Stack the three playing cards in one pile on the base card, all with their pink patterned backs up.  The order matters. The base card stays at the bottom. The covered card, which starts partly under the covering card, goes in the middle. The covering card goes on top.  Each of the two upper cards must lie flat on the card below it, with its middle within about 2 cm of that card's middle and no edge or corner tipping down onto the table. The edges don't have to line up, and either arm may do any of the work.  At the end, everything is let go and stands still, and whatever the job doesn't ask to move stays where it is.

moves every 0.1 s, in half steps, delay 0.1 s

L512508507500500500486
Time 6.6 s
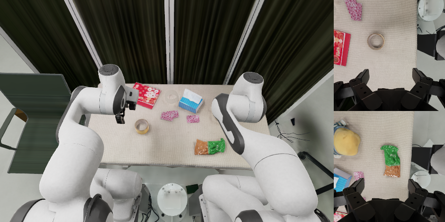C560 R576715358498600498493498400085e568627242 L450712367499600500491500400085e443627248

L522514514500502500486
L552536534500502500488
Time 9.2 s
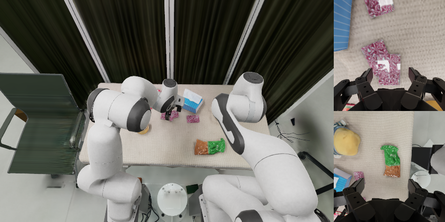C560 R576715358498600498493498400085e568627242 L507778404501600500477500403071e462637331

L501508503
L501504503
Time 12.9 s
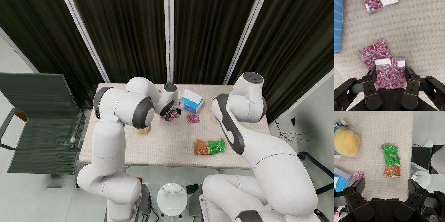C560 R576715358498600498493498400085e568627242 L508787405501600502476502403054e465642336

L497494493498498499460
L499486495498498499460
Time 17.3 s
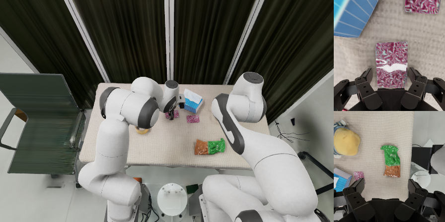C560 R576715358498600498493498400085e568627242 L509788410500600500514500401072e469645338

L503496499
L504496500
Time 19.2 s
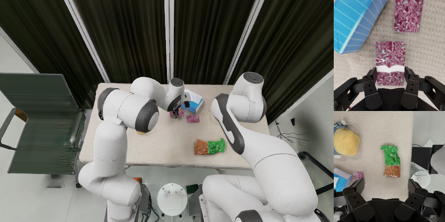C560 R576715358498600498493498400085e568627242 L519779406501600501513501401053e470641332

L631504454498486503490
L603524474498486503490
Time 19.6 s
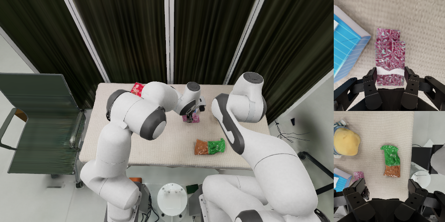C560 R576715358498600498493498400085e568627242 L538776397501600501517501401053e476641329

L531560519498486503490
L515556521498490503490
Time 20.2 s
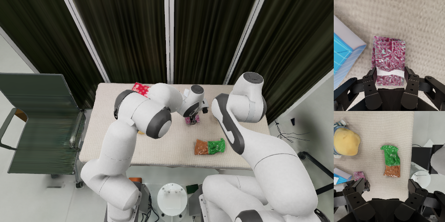C560 R576715358498600498493498400085e568627242 L542784397500600499521499402053e481646332

L511518513
L511518513
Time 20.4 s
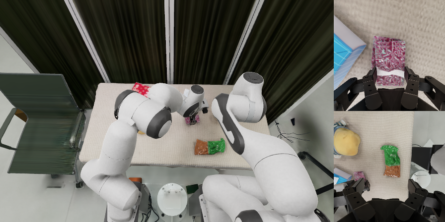C560 R576715358498600498493498400085e568627242 L542784397500600499521499402053e481647333

L511518513
L511518513
L512516512
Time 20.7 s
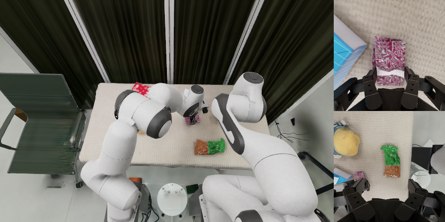C560 R576715358498600498493498400085e568627242 L542784398500600499522499402053e481647333

L509514508
L507508504
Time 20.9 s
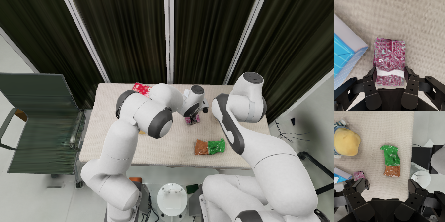C560 R576715358498600498493498400085e568627242 L543786399500600500523500403053e482648333

hold
hold
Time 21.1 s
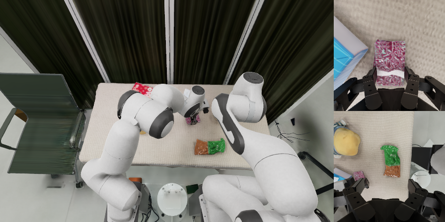C560 R576715358498600498493498400085e568627242 L544787399500600500523500403053e483649334

L496498500
L496498500
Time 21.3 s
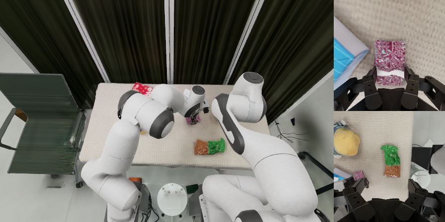C560 R576715358498600498493498400085e568627242 L544787399500600500524500403053e483649334

L497496498
L497496498
L498496496
L498496496
L498496496
L498496496
L498496496500500500522
L498496496500500500522
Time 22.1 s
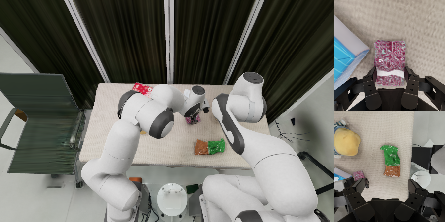C560 R576715358498600498493498400085e568627242 L544787399500600500524500403053e483649334

L498486496500500500522
L498478496500500500515
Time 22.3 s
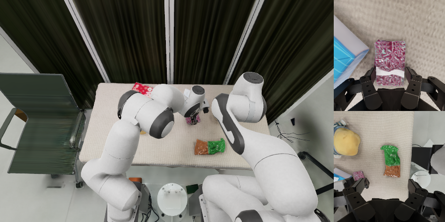C560 R576715358498600498493498400085e568627242 L544787399500600500524500403065e483649334

L498454496
L496434495
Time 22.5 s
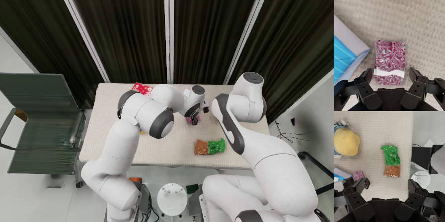C560 R576715358498600498493498400085e568627242 L544786400500600501524501403074e483649333

L494412491
L493398489
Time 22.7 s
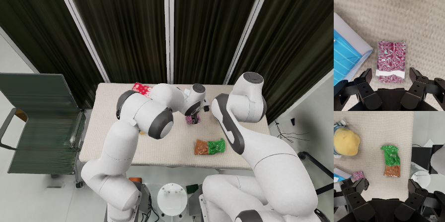C560 R576715358498600498493498400085e568627242 L545782401500600501524501403074e482647332

L492410486
L493428481
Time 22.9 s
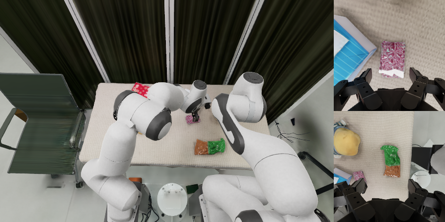C560 R576715358498600498493498400085e568627242 L545775401500600502524502403074e480644330

L491460480
L491484480
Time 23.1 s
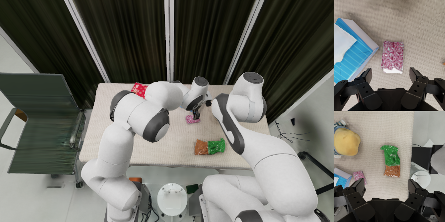C560 R576715358498600498493498400085e568627242 L545768401500600502524502403074e479641327

L493500481
L493504484
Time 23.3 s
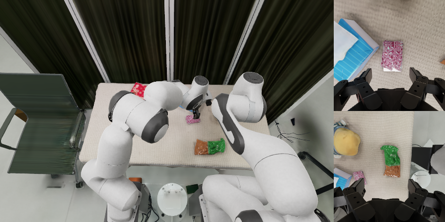C560 R576715358498600498493498400085e568627242 L544767401500600502524502403074e478640326

L496502488
L496496495
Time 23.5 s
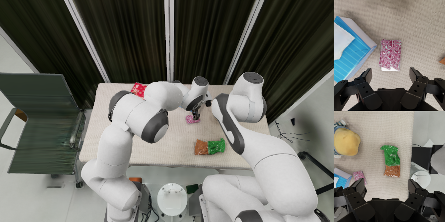C560 R576715358498600498493498400085e568627242 L544768399500600501524501403074e478640326

L497494501
L499492502
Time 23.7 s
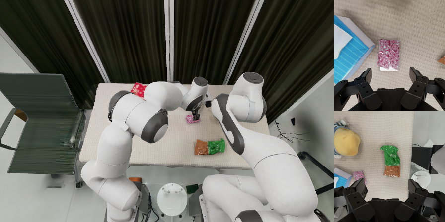C560 R576715358498600498493498400085e568627242 L544768399500600500524500403074e478640326

L499494502
hold
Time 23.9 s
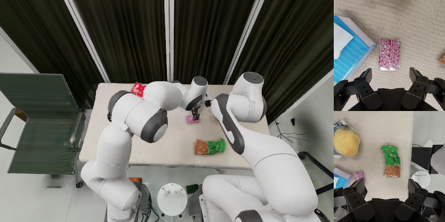C560 R576715358498600498493498400085e568627242 L544768399500600500524500403074e477640326

hold
hold
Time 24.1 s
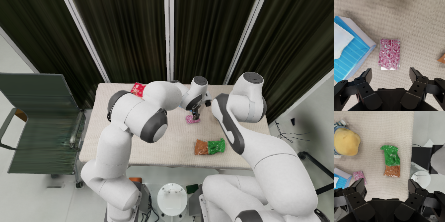C560 R576715358498600498493498400085e568627242 L544767399500600500524500403074e477639326

hold
hold
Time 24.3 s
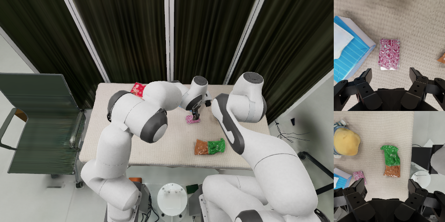C560 R576715358498600498493498400085e568627242 L544767399500600500524500403074e477639326

hold
hold
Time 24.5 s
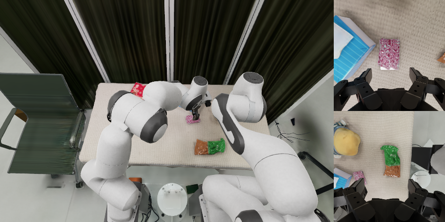C560 R576715358498600498493498400085e568627242 L544767399500600500524500403074e477639326

hold
hold
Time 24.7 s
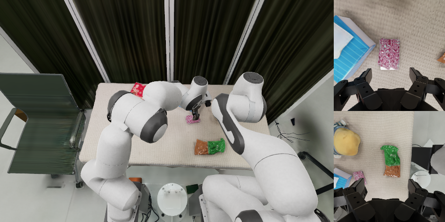C560 R576715358498600498493498400085e568627242 L544767399500600500524500403074e477639326

hold
hold
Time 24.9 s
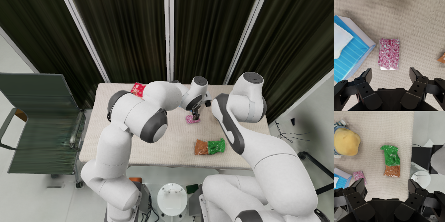C560 R576715358498600498493498400085e568627242 L544767399500600500524500403074e477639326

hold
hold
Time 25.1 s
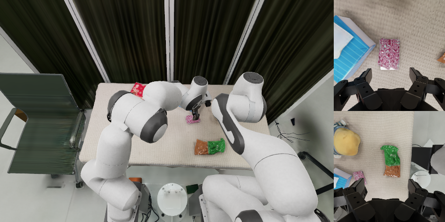C560 R576715358498600498493498400085e568627242 L544767399500600500524500403074e477639326

hold
hold
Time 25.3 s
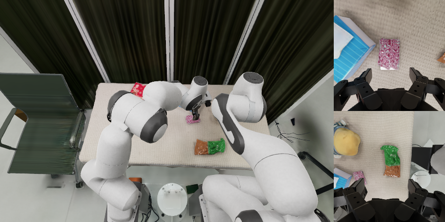C560 R576715358498600498493498400085e568627242 L544767399500600500524500403074e477639326

done
